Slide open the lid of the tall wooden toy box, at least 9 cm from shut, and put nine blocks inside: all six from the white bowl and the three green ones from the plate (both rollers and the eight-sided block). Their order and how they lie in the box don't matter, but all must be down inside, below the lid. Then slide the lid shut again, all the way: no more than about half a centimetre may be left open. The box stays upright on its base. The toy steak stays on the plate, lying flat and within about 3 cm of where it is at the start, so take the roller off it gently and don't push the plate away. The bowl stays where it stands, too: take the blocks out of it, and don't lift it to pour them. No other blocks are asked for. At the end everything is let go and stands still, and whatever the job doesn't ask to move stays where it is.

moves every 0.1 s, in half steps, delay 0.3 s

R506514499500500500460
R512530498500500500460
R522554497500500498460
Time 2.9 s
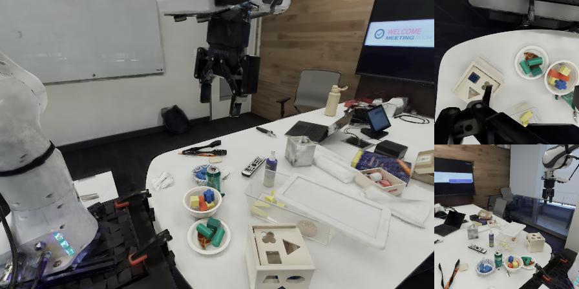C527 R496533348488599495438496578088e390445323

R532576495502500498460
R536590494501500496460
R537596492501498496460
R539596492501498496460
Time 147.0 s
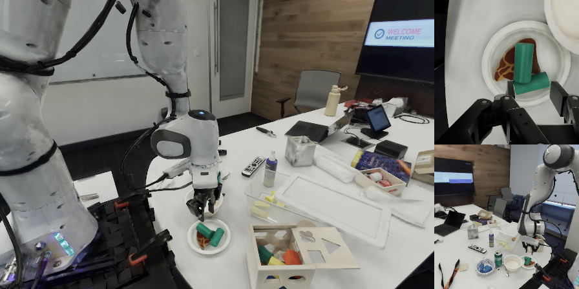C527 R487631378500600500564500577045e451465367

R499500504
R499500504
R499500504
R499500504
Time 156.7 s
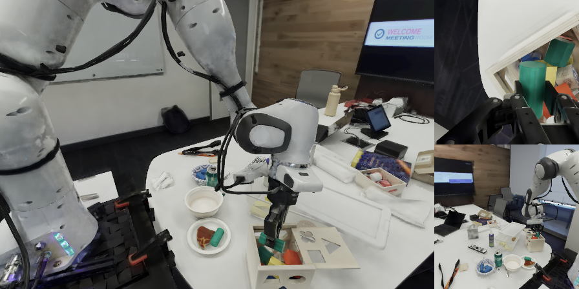C527 R531617340486596475552529580028e456471370

R511498490491500497490
R510498488491500497490
R508514489491500497490
R507530491493500497490
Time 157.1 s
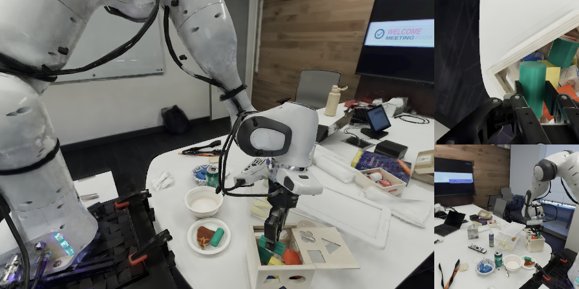C527 R531618339486595474552530580028e457472371

R505550493
R506566497
R506570501
R508570501
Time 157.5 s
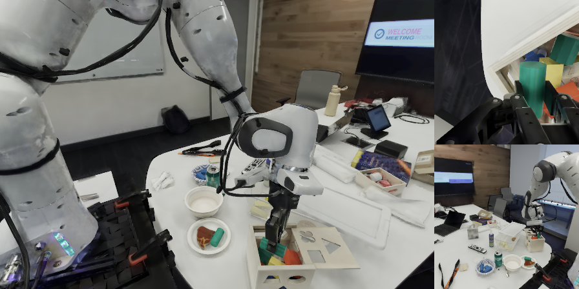C527 R531620338486595471553532579028e458475372

R508560501
R511552502506502497490
R509540505506504497490
R509534507506504497490
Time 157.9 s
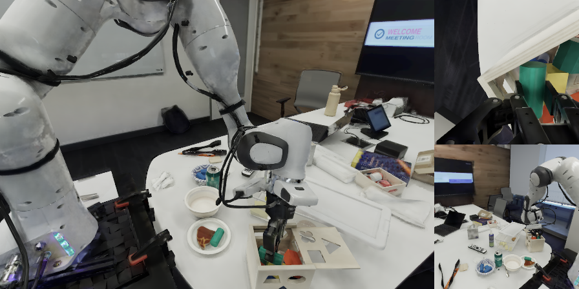C527 R531629337486594468551534579028e462480374

R509522507506502497514
R507516509506502497508
R507512507506502497508
R505510507506502497500
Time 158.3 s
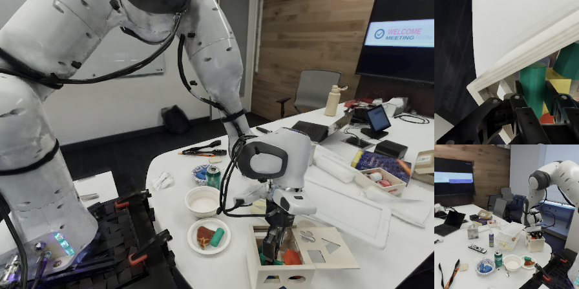C527 R531633337486594468552535578028e464484374

R503508508506504497500
R503508508506504497500
R503508506506502497500
R502506502
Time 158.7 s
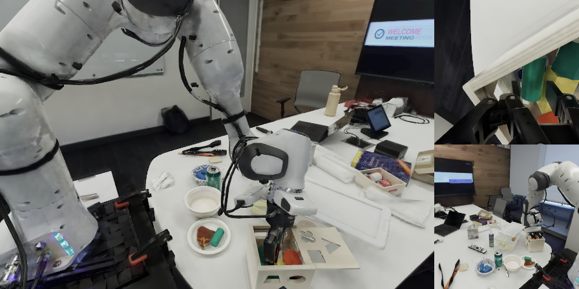C527 R532633337486594468552534578036e464484375

hold
hold
R494484501
R490470502
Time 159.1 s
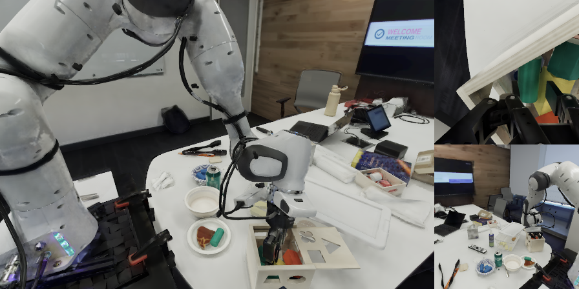C527 R532635338487595470554532578036e465485374

R488444502
R488418502
R477396506
R463384512
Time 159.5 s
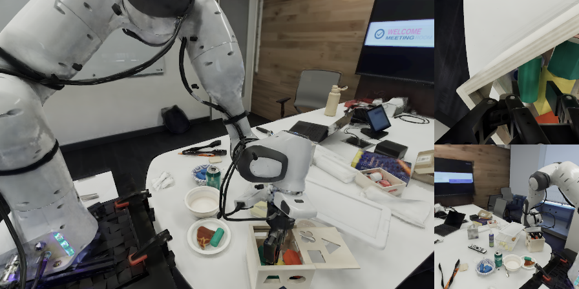C527 R533634338487595471553531579036e464483374

R442392527503498504500
R426404542505496503500
R409430555511494502540
R400452562512494502540
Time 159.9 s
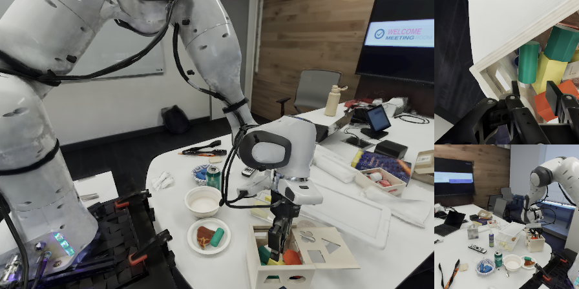C527 R534622339490595471554530579036e459476373

R399472565516492499540
R403488564517492495531
R405504566519492495522
R407514567519492495513
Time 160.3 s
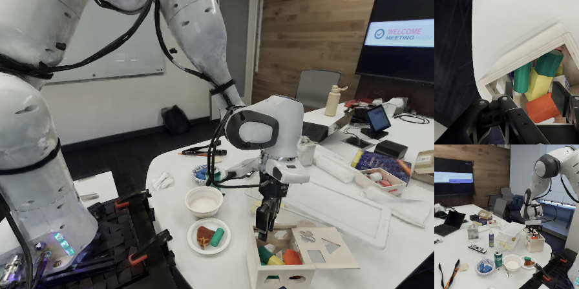C527 R527615347490597476551526582053e452468372

R413524566521490495500
R419530561521490495500
R424536555521490495500
R429538550521490495500
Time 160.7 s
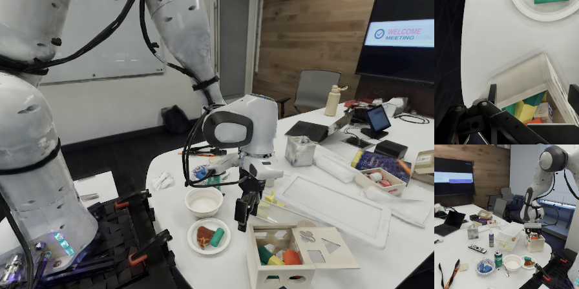C527 R515619359495599485548516586080e448463370

R446522531515494496500
R453522524512494496500
R459524521510494496500
R459528523510494498500
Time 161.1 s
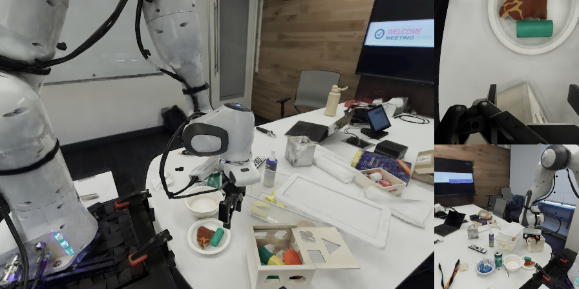C527 R506626368498600495544506590080e450464367

R463530520506496499500
R468530513
R471526511
R475522508
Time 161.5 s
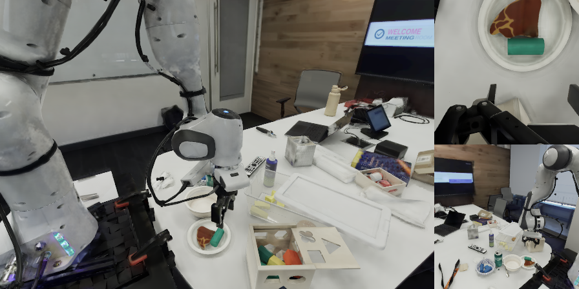C527 R501629372500600500542500591080e453465365

R479516505
R481514505
R483514505
R483514505
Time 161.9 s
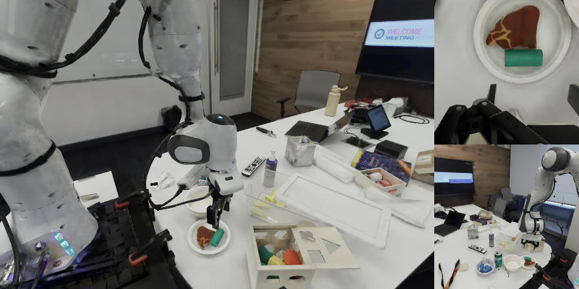C527 R499633374500600500542499591080e456467365

R484514502
R486510500
R490506500
R492502499
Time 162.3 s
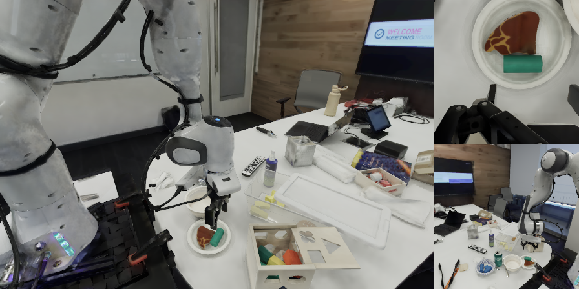C527 R497635375500600500541499591080e457469365

R494502499
R494500499
R494500499
R494500499
R494500499
R494500499
R496500499
R496500499
R496500499
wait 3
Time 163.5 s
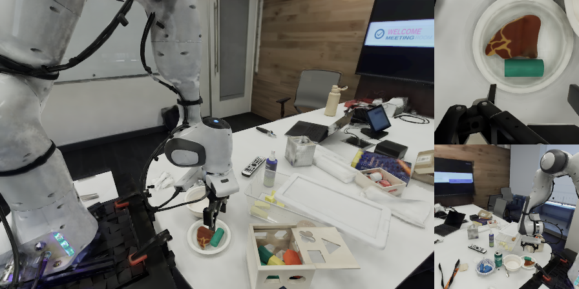C527 R496636375500600500541500591080e457469366

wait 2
R502520502
R507542503
R504566501
R508584501
